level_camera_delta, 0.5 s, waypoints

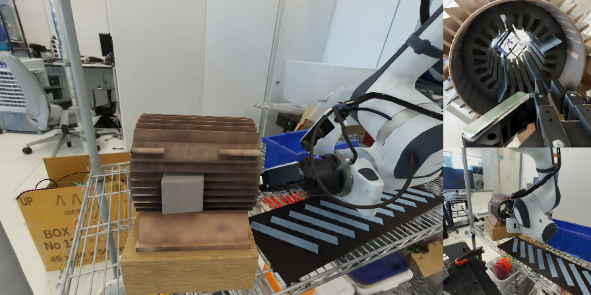R 62 225 335, -98 15 -9, 4 70 71, 15. Camera 365, 3 42 91, 100 -7 0

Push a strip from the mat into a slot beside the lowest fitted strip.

R591503520504500491521
